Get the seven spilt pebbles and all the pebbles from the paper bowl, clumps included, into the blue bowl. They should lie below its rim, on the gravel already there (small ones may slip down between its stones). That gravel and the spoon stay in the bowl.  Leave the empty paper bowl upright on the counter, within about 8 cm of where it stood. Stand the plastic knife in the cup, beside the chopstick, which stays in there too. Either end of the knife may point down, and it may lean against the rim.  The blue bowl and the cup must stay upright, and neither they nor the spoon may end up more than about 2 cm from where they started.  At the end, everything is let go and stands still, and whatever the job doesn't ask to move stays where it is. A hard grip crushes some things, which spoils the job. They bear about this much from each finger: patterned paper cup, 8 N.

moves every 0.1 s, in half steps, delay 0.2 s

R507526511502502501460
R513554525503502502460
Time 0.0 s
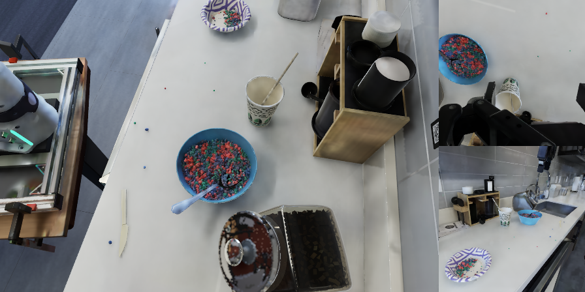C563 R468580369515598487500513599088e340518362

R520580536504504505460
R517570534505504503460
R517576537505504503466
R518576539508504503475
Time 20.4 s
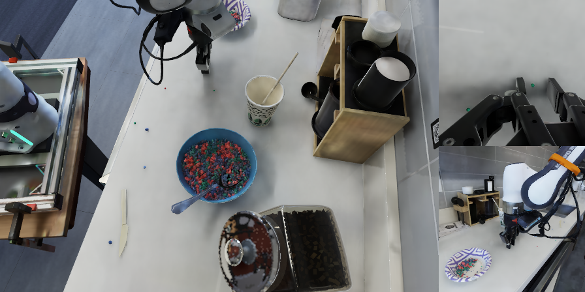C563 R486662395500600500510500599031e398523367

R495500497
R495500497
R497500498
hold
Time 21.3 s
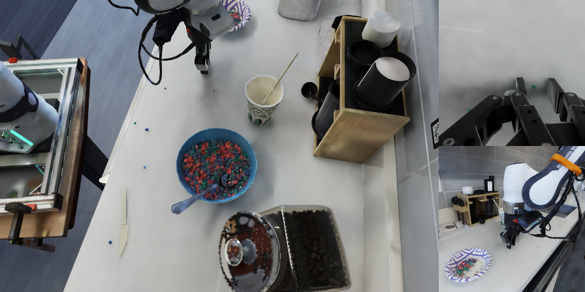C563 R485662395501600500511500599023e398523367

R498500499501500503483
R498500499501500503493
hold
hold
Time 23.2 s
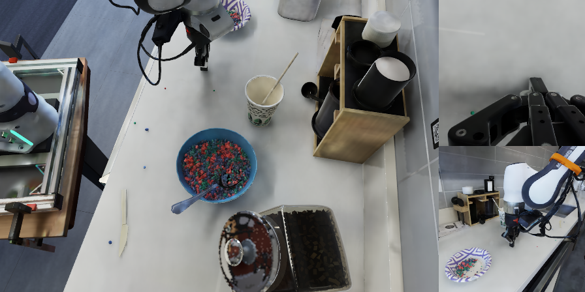C563 R485662394499600500511500599002e398523367

R504500505
R502500504
hold
hold
hold
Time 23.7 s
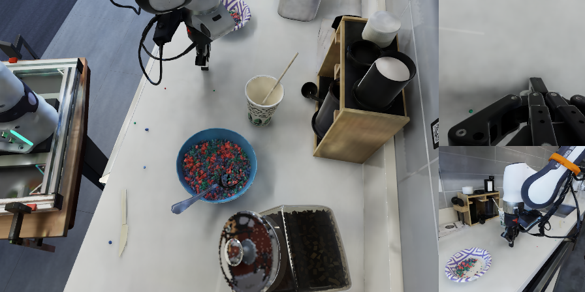C563 R485662395499600500510500599002e398523367

hold
R502464471
R504426441
R506398407
R506376386
R501392385
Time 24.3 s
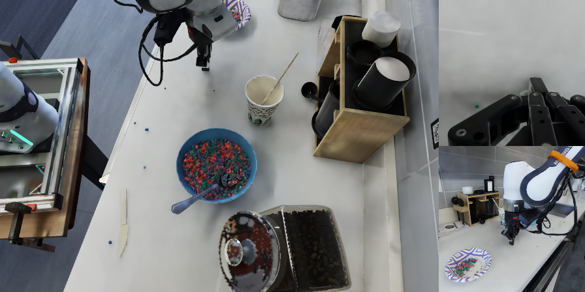C563 R487655387499600501511499599002e394521365

R496414394
R492438403
R490462433
R494476430
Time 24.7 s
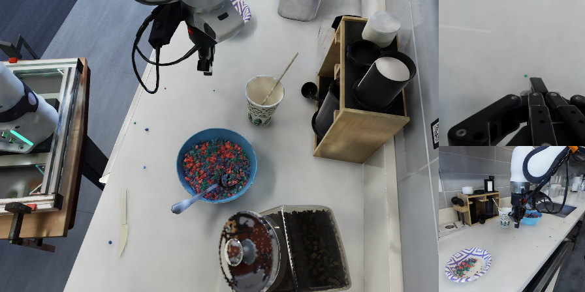C563 R489643371499600500511500599002e387519362

R496484424
R499484412
R499484426
R501486423
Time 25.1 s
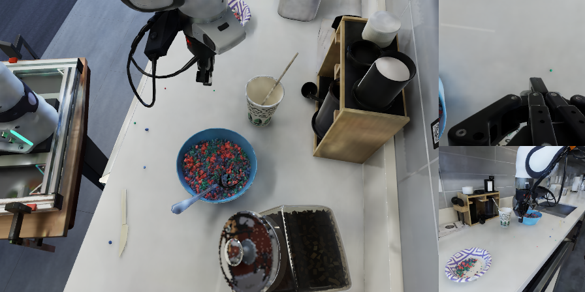C563 R489642362499600500511500599002e385518360

R502488421
R501490411
R502492428
R505496425
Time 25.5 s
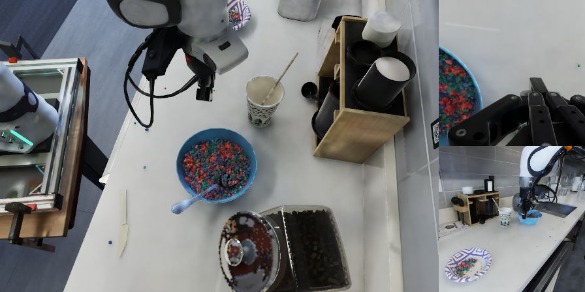C563 R489641350500600500511500599002e385518358

R507502422
R508506415
R508506427
R507512436
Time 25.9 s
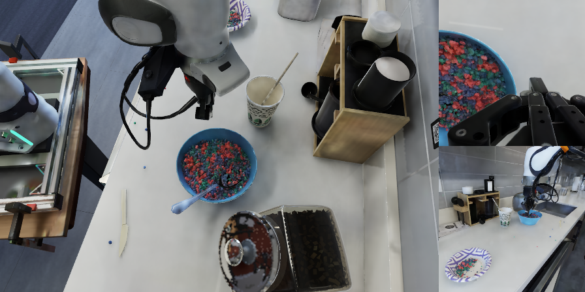C563 R490641337500600500511500599002e387519356

R509516449
R509518456
R508518460
R510516466
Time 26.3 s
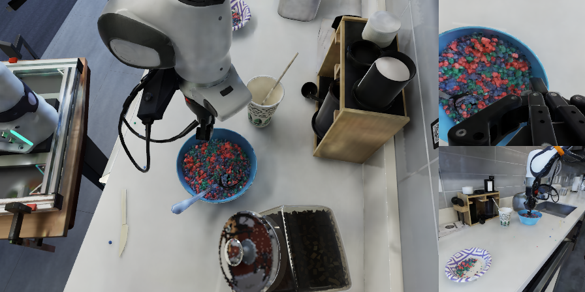C563 R490643330499600501511500599002e389520354

R510512469
R511510471
R511508474
R511508474
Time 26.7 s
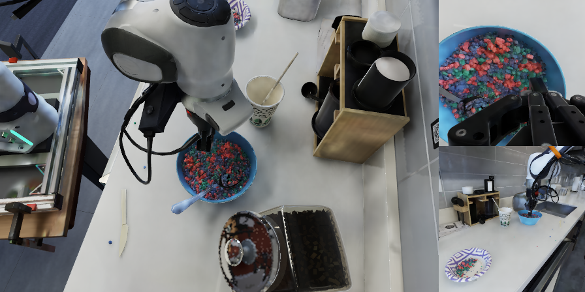C563 R490645327498600501511499599002e391520353

R511510474
R511508479
R511506483497500493498
R511502486497500493498
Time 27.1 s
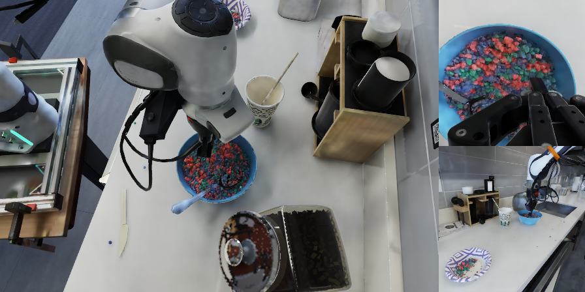C563 R490646324497600501511499599002e392521352

R511502490497500493498
R509500489497500493498
R509500489497500493498
R505502492
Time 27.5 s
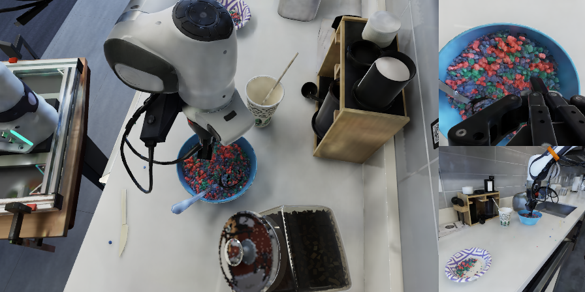C563 R491646324499600501511499599002e393521352

R502502497
hold
R498502503
R495502504
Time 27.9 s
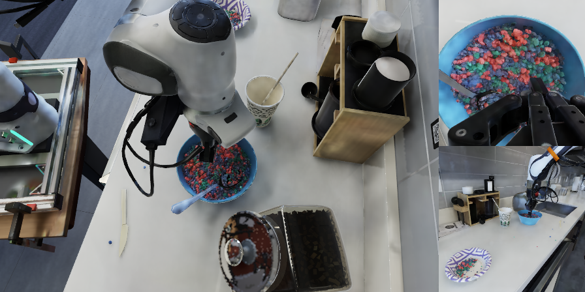C563 R492646322500600500511500599002e393521352

R495500504
R496500502
hold
R498496499
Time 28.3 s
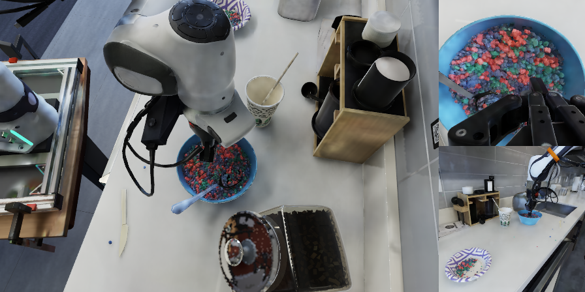C563 R491647323500600500510500599002e393521352

R498496499
R498496499
R497496501
R497496501
R497496501
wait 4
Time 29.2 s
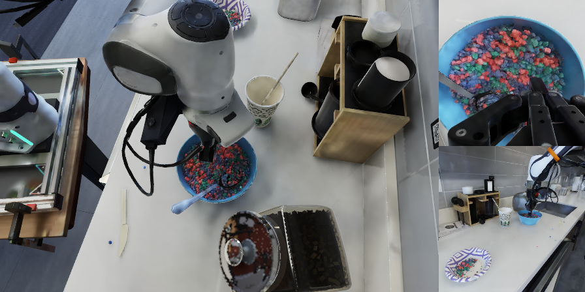C563 R491646323501600500510500599002e393521352

hold
hold
hold
R501500498499500502528
R501500498499500502528
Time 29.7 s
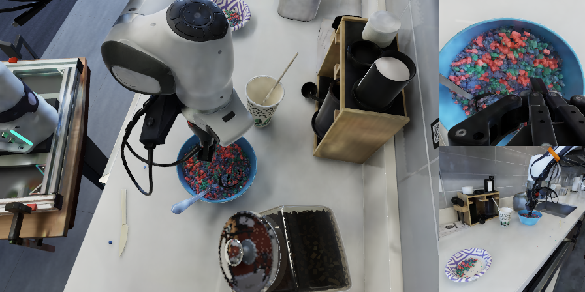C563 R491646323501600500510500599002e392521352

R501500498499500502525
R501500498499500502516
R500500500502500501506
hold
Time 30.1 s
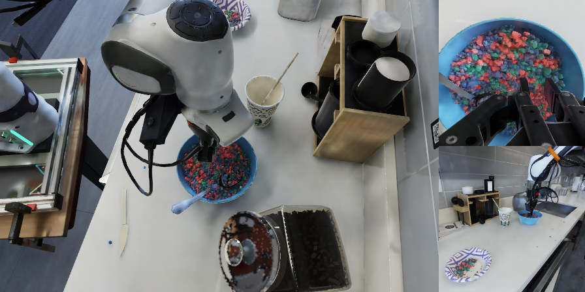C563 R491646323500600500510500599031e392521352

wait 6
R489470521
R477438544
R464434569
R452442588
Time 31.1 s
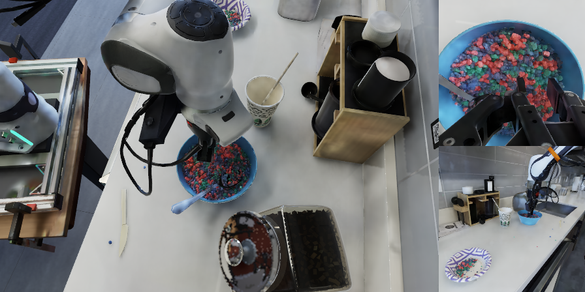C563 R490644325499600500510500600030e389520354

R442462593
R433482595
R431494591
R430498589
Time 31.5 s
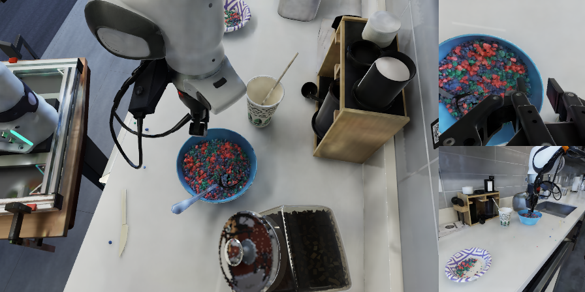C563 R485637336499600501509499600030e382517356

R433500588
R436498587
R439498587498504496500
R440496588499504494500
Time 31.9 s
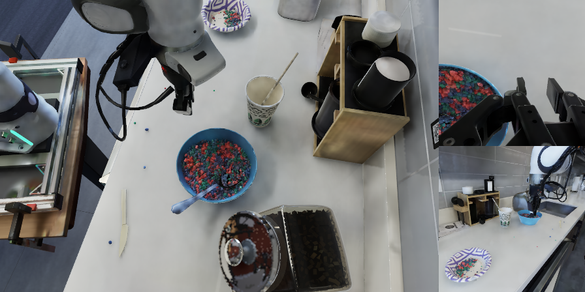C563 R477638348497600501509499600030e374516359

R442498589499504494500
R443498587500504493500
R442510584500504493500
R445520581500504493500
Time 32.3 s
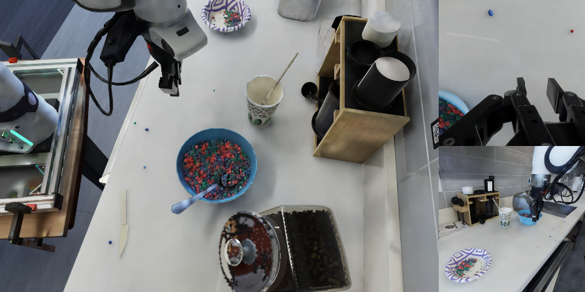C563 R469638361497600500509500600030e366515362

R449528577500504493500
R461550563501504491500
R471568550501504491500
R478576538501504491500
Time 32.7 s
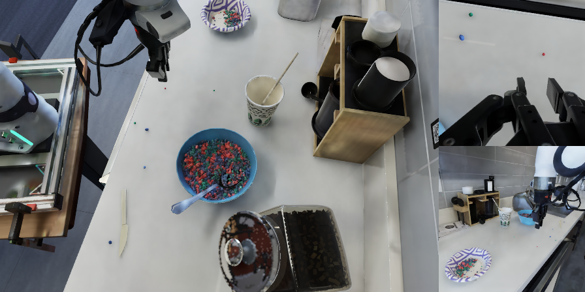C563 R461641373496600500509500600030e362515363

R487564528500504493500
R497560520501504494500
R505554515501502494500
R508550510501502494500
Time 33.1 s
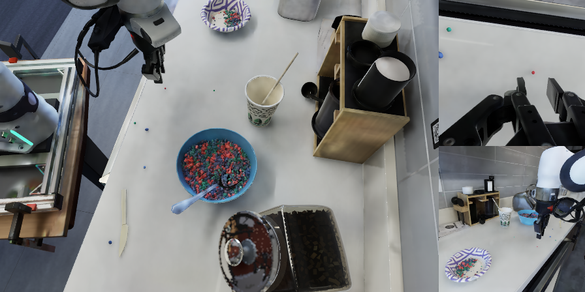C563 R457650376497600500509501600030e364515364

R508546510500502496500
R506540509
R507534507499502494500
R507530507500502493500
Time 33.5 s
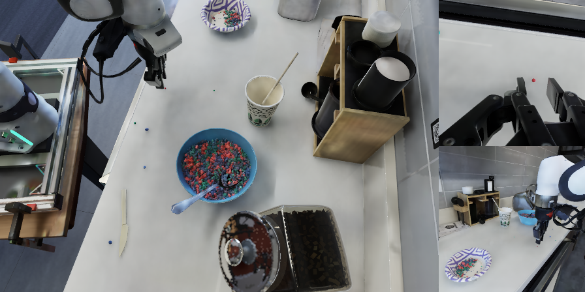C563 R457656377497600500510500600030e370515364

R508526505500502493500
R507526504499502494500
R505524503499502494500
R505518503497502493500
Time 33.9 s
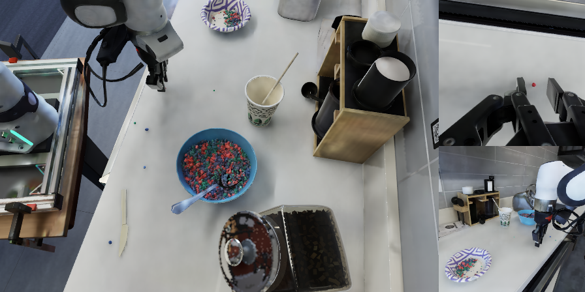C563 R457660378497600501510499599030e373516364

R506514501497500493500
R506510501497500493500
R506506501497500493500
R506506501497500493500
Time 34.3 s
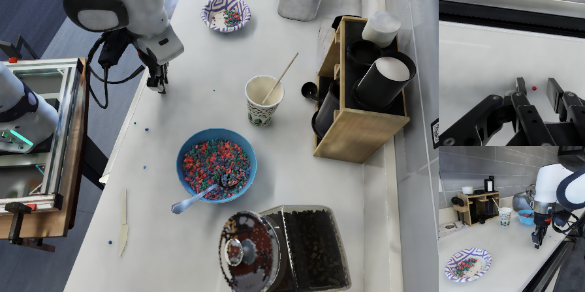C563 R457661378497600501510499599030e375516364

R506504501497500493500
R504504500
R503504499
hold
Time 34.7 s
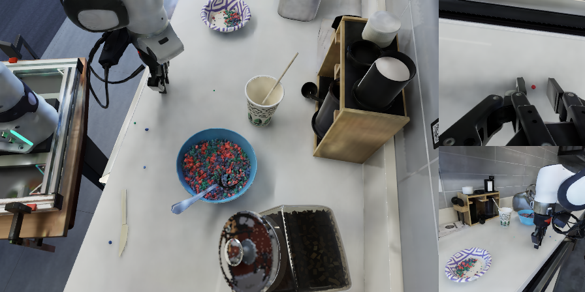C563 R458662378499600500510500599030e375516364

hold
hold
hold
hold
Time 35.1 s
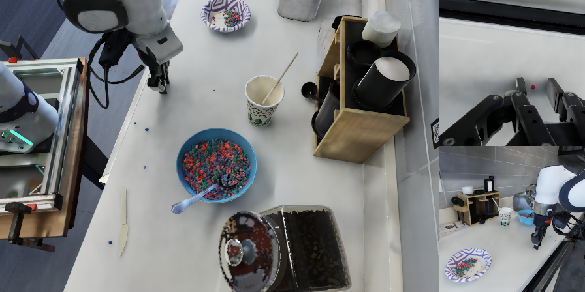C563 R458662378500600499510501599030e375516364

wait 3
R500500500
R500500500500500500470
R500500500500500500470
R500502500502500501474
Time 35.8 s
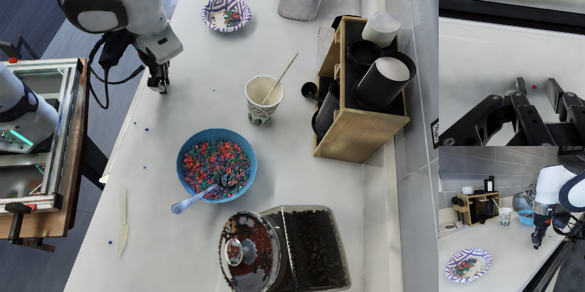C563 R458662378500600499510501599022e375516364

R498502499502500501484
R498502499502500501493
hold
hold
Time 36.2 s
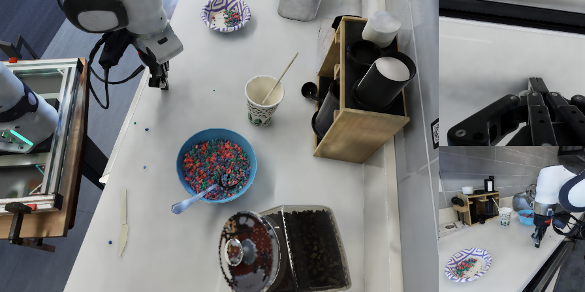C563 R458662378500600499510500599003e375516364

hold
hold
hold
hold
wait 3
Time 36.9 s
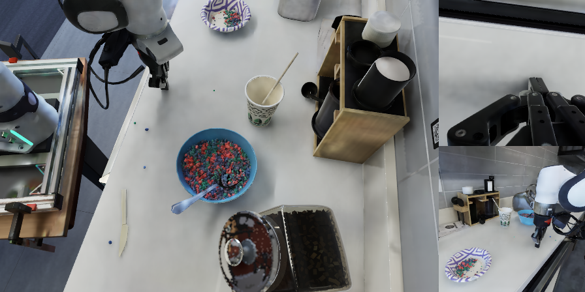C563 R458662378500600500511500599003e375516364

hold
hold
R512466477
R526432455
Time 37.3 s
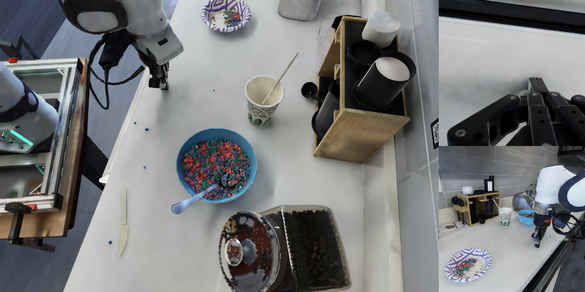C563 R458662378500600500510500599003e375516364

R540398433
R551372423
R559368414
R559378410
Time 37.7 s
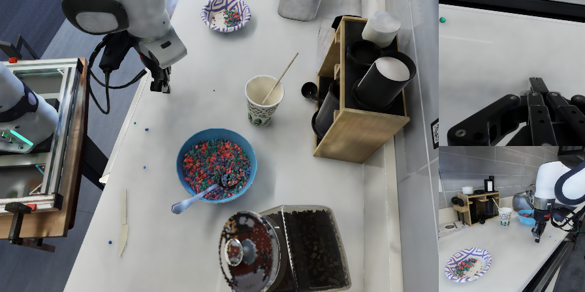C563 R462655369499600501511499599003e372515363

R556408410
R554434414
R551454419
R553472420
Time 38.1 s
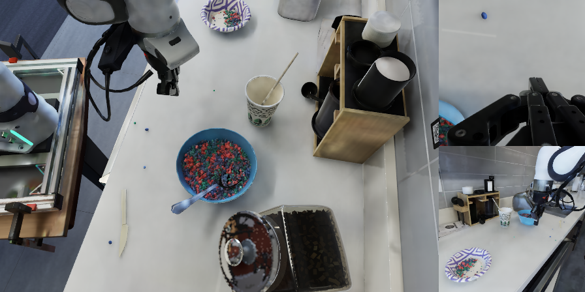C563 R471641356501600502511498599003e369515361

R556482417495498504497
R558490416495498504497
R559498414495498504497
R559504414495498504497
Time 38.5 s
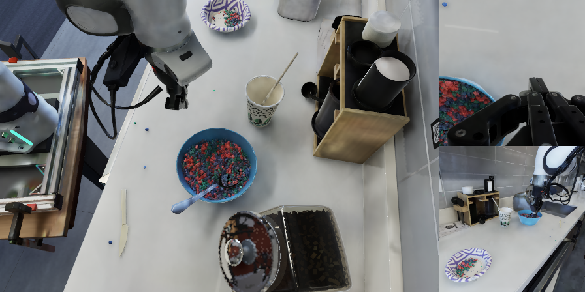C563 R477638344502600502511497599003e373516359

R557508420494498506497
R547506440494498506497
R541510453495498504497
R535512463495498504497
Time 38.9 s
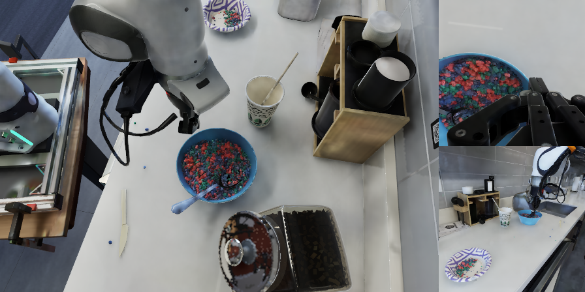C563 R484641332501600502512498599003e382517356

R530512467495498504497
R529510469
R527506472
R525502475
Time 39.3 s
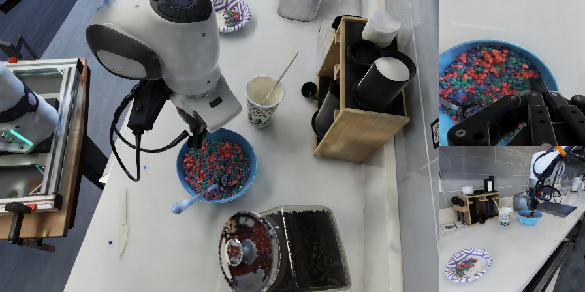C563 R487644328500600502511498599003e387519354

R525500478
R524500480
R523500482
R523500482
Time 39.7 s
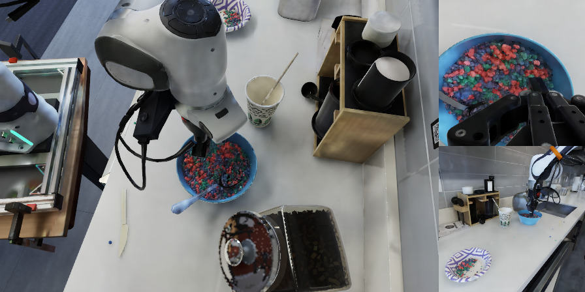C563 R488647325499600502511498599003e391520353

R521496485
R521494489
R519490493
R518488495
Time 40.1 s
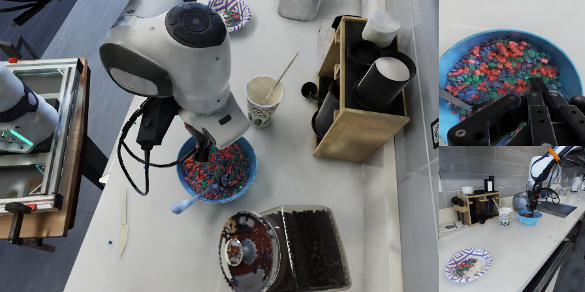C563 R489648323498600502511498599003e392521352

R517488496
R517488496
R514490497
R510494499
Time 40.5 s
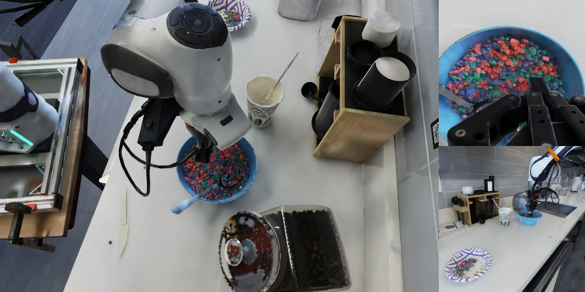C563 R490647323499600501511499599003e393521352

R506498501
hold
hold
hold
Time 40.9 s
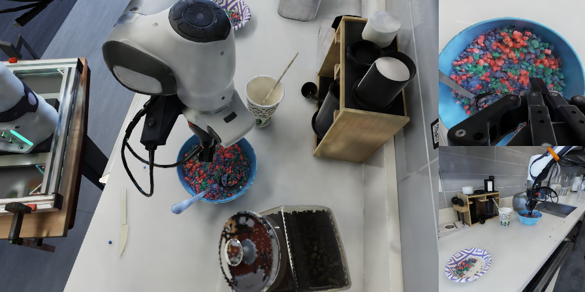C563 R491646323500600500509500600003e393521352

hold
hold
hold
hold
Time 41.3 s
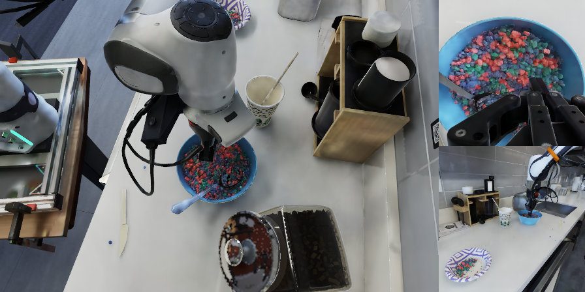C563 R491647323499600500511500599003e393521352

R498500499501500498527
R498500499501500498527
R498500499500500500525
R496500502500500500515
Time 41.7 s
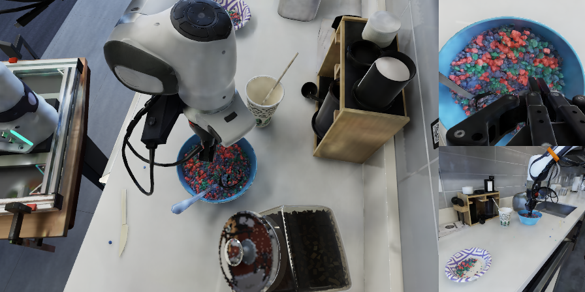C563 R491646322500600500511500599016e393521352

R498500503500498500506
hold
hold
hold
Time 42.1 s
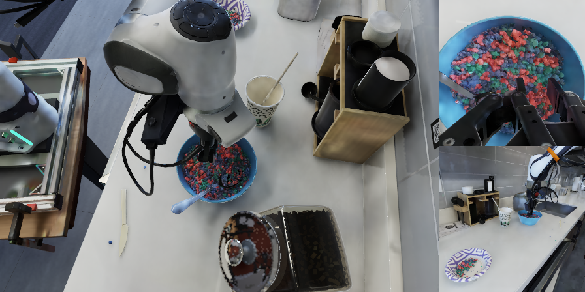C563 R491646323500600500511500599031e393521352

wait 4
R497476536
R498450572
R497450599
R490456614
R483468614
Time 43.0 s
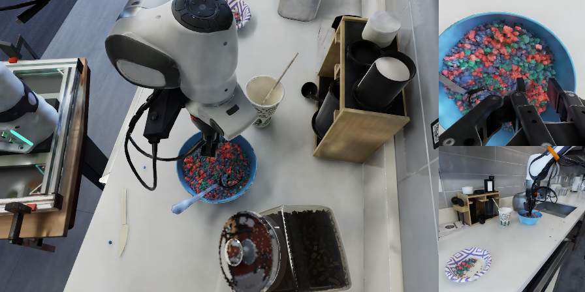C563 R493644329501600500509500600031e392521354

R479482583
R477488578500504504500
R479490579500506504500
R481490590500506504500
